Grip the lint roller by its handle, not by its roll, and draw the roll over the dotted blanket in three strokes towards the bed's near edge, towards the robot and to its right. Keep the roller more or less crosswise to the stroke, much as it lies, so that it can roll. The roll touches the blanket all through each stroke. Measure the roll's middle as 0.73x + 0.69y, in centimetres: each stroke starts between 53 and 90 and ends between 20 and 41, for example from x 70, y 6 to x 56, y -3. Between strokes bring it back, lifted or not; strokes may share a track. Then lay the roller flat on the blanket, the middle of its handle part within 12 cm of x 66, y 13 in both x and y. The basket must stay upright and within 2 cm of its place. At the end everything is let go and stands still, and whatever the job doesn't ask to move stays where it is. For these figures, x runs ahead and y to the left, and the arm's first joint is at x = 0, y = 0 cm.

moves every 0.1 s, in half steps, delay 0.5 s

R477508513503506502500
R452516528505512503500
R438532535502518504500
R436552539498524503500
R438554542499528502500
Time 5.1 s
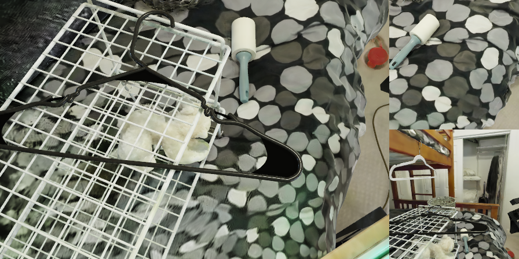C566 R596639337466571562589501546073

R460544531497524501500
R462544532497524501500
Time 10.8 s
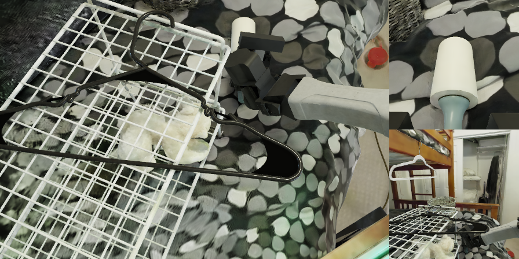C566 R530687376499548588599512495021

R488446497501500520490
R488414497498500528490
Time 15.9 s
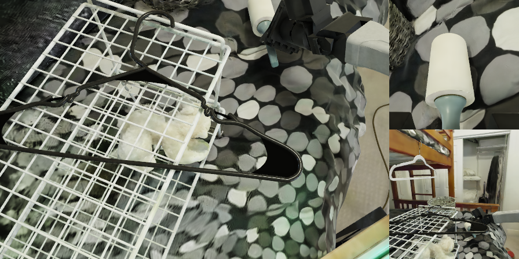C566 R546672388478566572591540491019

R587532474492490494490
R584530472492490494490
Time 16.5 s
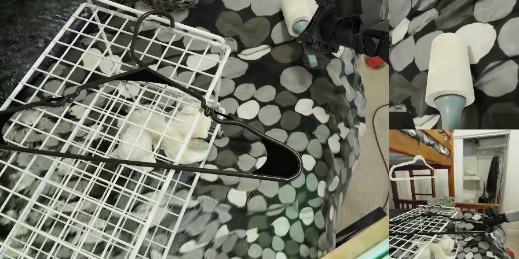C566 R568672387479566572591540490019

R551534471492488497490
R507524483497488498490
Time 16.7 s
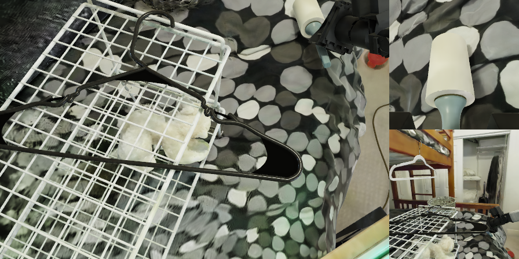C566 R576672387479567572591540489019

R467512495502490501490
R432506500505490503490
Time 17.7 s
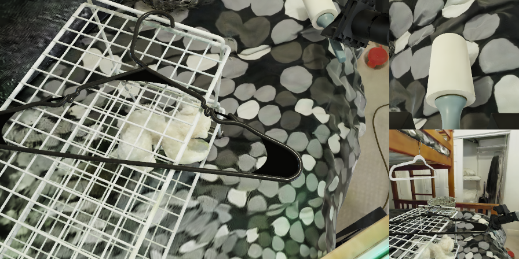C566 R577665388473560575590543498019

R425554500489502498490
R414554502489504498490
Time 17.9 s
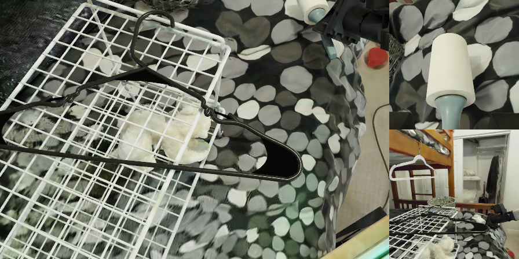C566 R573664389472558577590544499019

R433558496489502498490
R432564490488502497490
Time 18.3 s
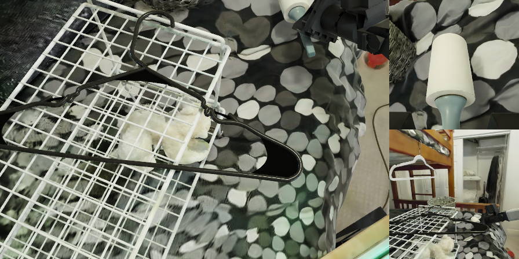C566 R560663391471557577589546499019

R411580486484502492490
R407580481483502489490
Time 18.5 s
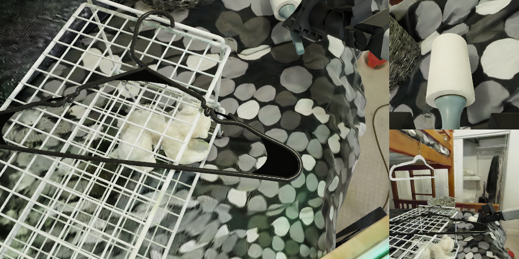C566 R554663391471557577589546499019

R432574486487502491490
R450570488488502492490
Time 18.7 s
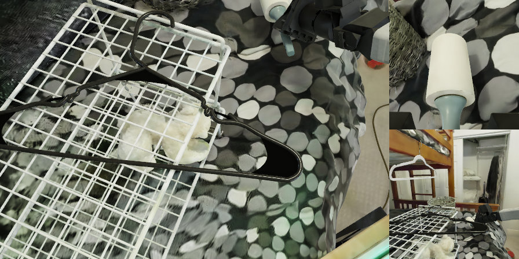C566 R549663391471558576589546499019

R465570488488502489490
R497570491485500490490
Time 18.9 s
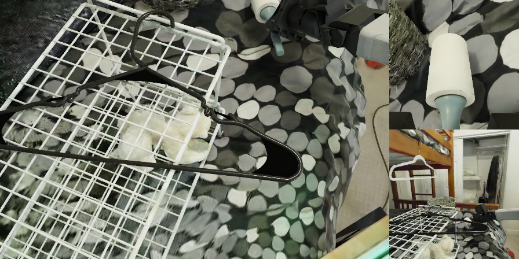C566 R545664391472560575589545497019

R530574491484500492490
R560574482484498492490
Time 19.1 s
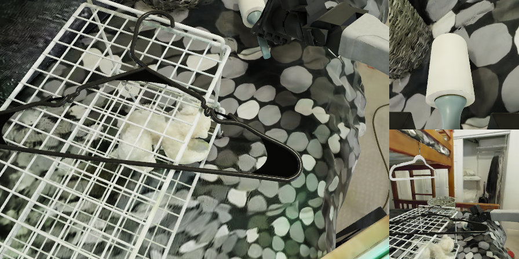C566 R536667389473563573590543496019

R582572475482496491490
R588542480486496493490
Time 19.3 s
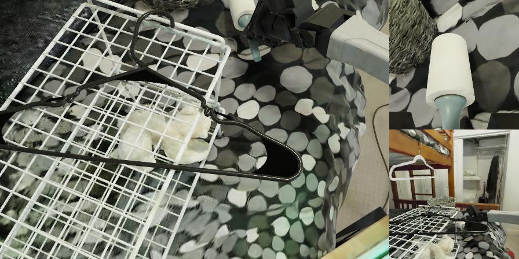C566 R532667388473564572591542496019

R598528484488496492490
R598532484490496493490
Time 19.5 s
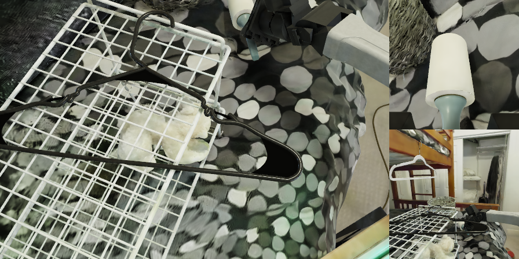C566 R531668389474565571591542495019

R594536479488494492490
R592538475488492492490
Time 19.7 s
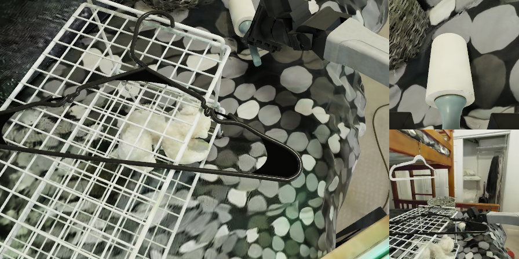C566 R534673387474567569591541494019

R591542472490492493490
R586542469490490493490
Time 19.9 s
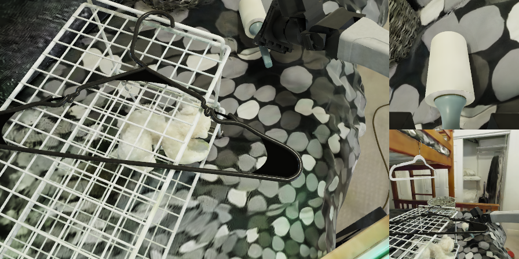C566 R539673387474568568591541494019

R587544467488490492490
R588542470487490494490
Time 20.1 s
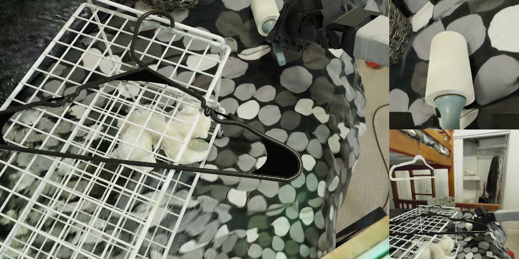C566 R549672388475568569591541492019

R583540469487490494490
R583540469489490495490
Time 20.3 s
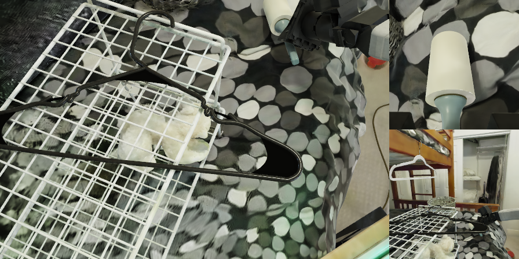C566 R557671388475568569591541492019

R583540466491490496490
R573542467489488495490
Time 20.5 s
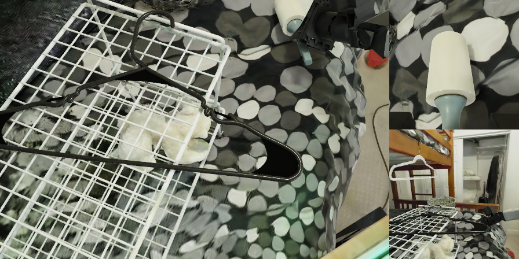C566 R564671388476568569591541492019

R563544468488488497490
R553544468488488497490
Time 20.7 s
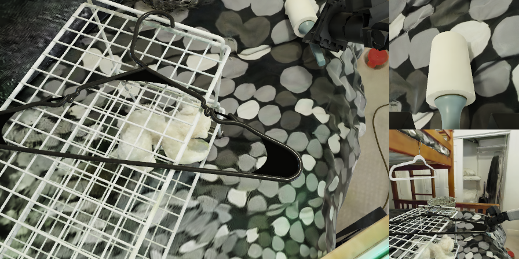C566 R570672387476569568591540491019

R501520491503488502490
R454494518517488507490
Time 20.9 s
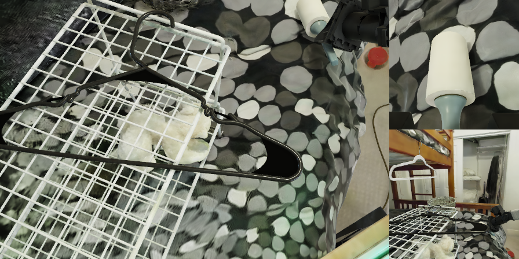C566 R579672387476569568591540491019

R451496513513490506490
R462514492502492501490
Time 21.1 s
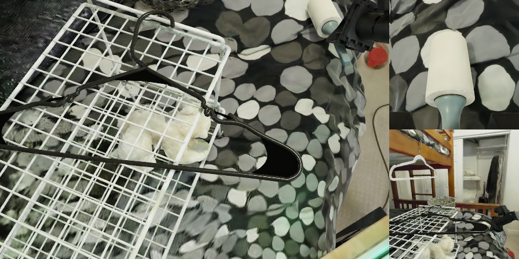C566 R586672387477569568591540491019

R479524488496494499490
R487524491496496499490
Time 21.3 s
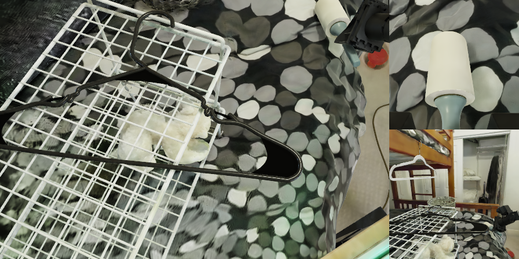C566 R590672387477569568591540491019

R489526491496496499490
R489524491496496499490
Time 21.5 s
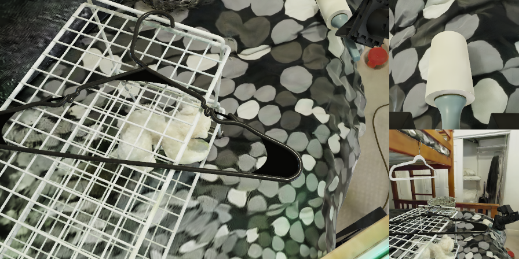C566 R589669390474563573591542495019

R489526491496496499490
R492528490494496498490
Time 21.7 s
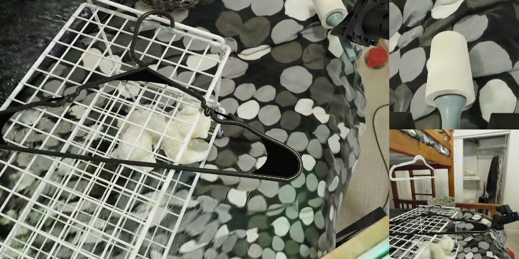C566 R586669390473562573590543497019

R494526491494496498490
R498528492494498498490
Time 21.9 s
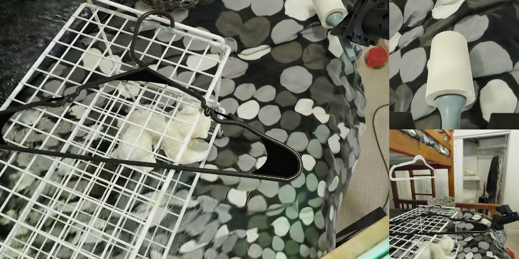C566 R586669390473562573590543497019

R500526493494498498490
R500526493494500498490
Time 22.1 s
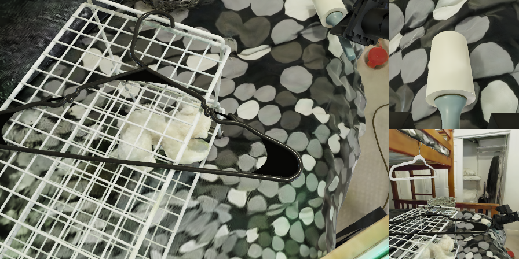C566 R586668390472562574590543498019

R502520494
R502512494
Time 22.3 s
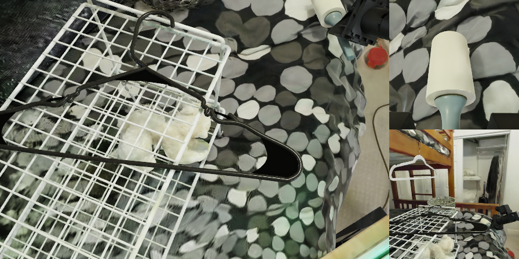C566 R585668390472561574590543499019

R501504498
hold
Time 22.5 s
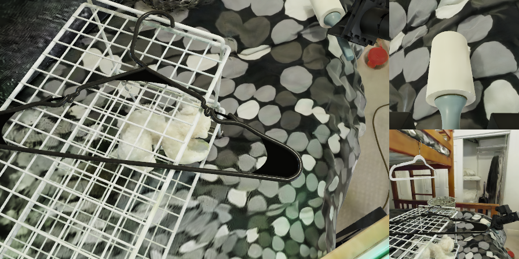C566 R585669390471562573590543499019

hold
hold
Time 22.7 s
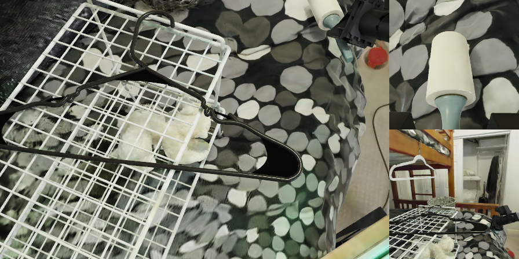C566 R585670390472563572590543498019

hold
hold
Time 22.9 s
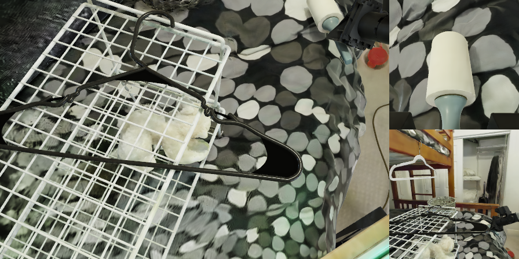C566 R585671389472563572590543498019

hold
hold
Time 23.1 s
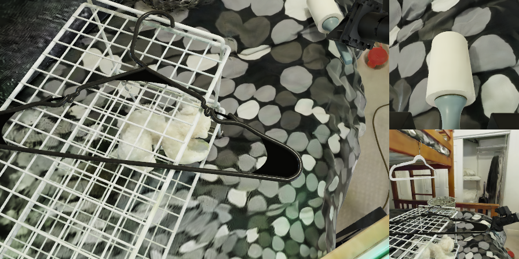C566 R585672389472564572590543498019

hold
hold
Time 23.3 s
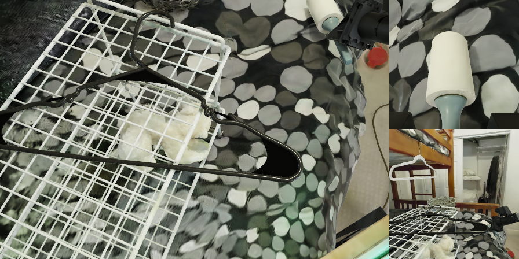C566 R585672389472564572590543498019

hold
hold
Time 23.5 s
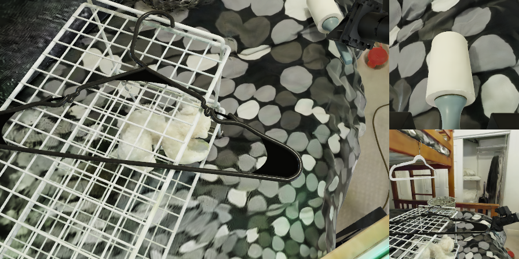C566 R585672389472564572590543498019

hold
hold
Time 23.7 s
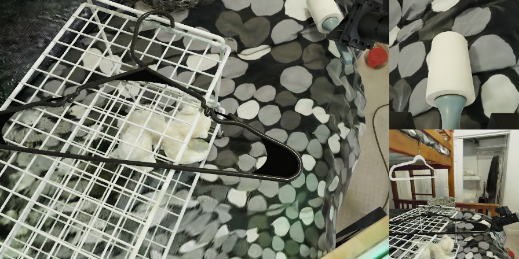C566 R585672389472564572590543498019

hold
hold
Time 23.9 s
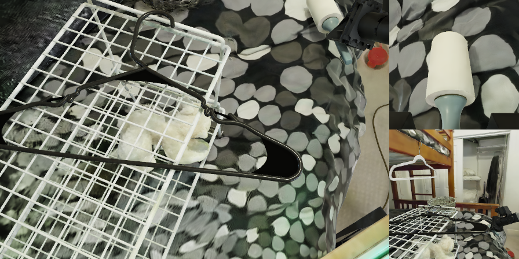C566 R585672389472564572590543498019

hold
hold
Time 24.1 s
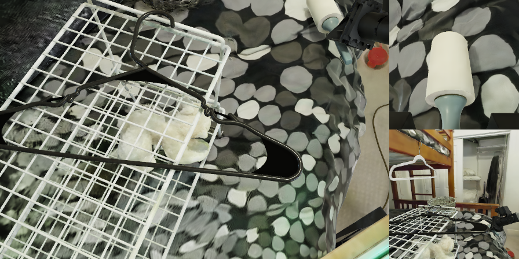C566 R585672389472564572590543498019

hold
hold
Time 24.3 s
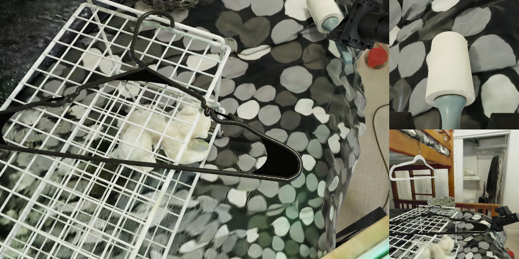C566 R585672389472564572590543498019

hold
hold
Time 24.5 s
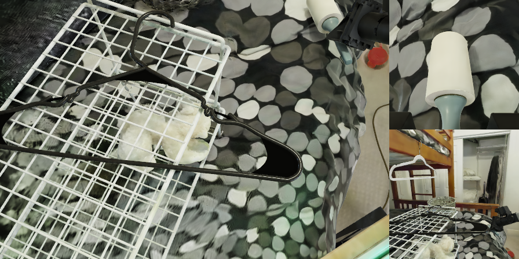C566 R585672389472564572590543498019

hold
hold
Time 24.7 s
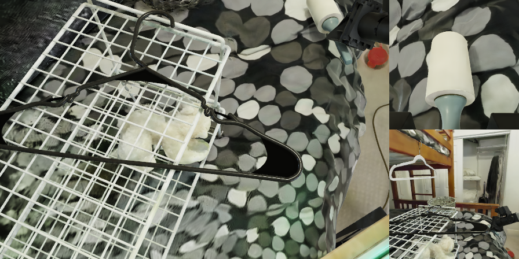C566 R585672389472564572590543498019

hold
hold
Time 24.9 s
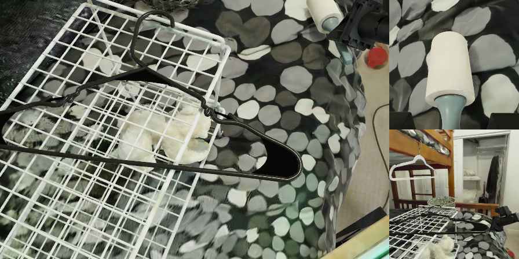C566 R585672389472564572590543498019

hold
hold
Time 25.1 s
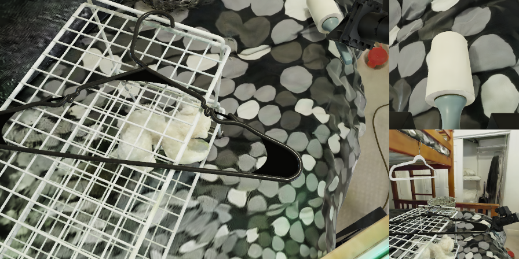C566 R585672389472564572590543498019

R470494502503502502490
R440492503504504505490
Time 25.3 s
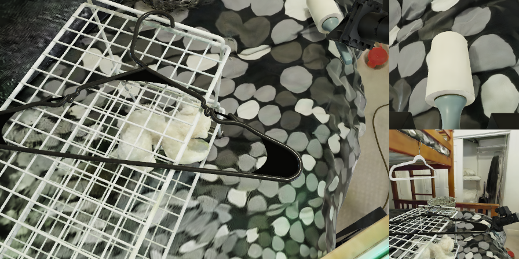C566 R585672389472564572590543498019

R429490505504506505490
R422482515507508507490
R428476521509512508490
R426474525508514510490
R442478521507514507490
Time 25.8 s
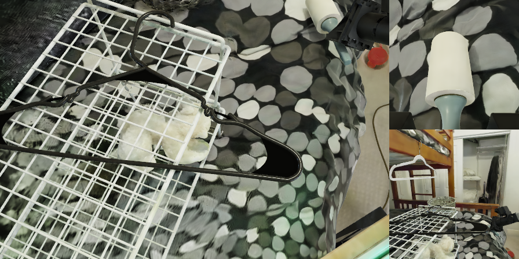C566 R583672389472564572590543498019

R442484519504514508490
R438486516503514507490
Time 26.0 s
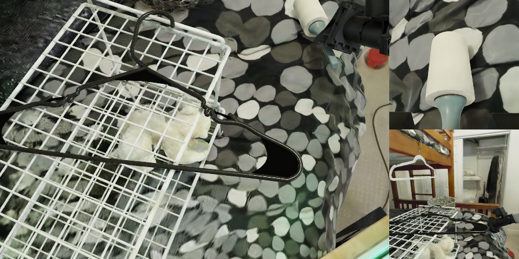C566 R575673387470564571590543499019

R427486519503514507490
R442486514504512505490
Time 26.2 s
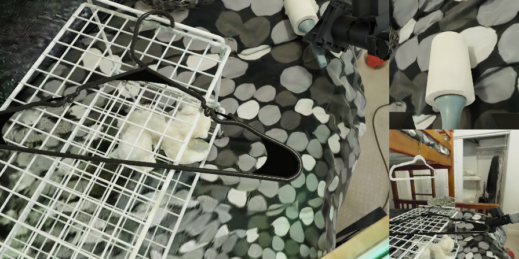C566 R568672388470562572589545499019

R442490511504512505490
R440496510501512503490
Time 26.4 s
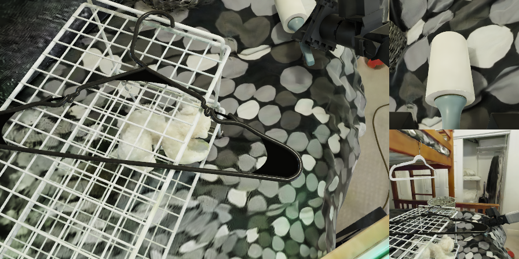C566 R562671389470561573589546498019

R430502511501514503490
R421510502494510501490
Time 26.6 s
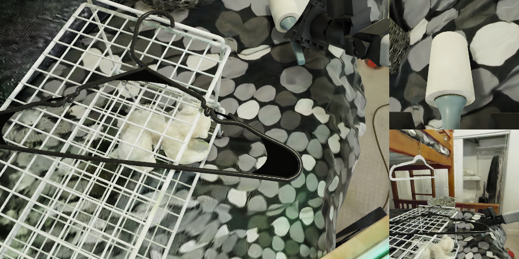C566 R557671389471561574588547496019

R421516495489506498490
R444508501493504500490
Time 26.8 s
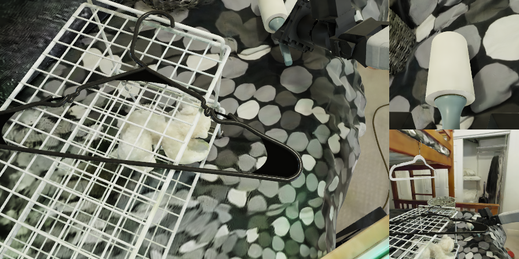C566 R550671389471561574588547495019

R460514499492504497490
R473520497489504495490
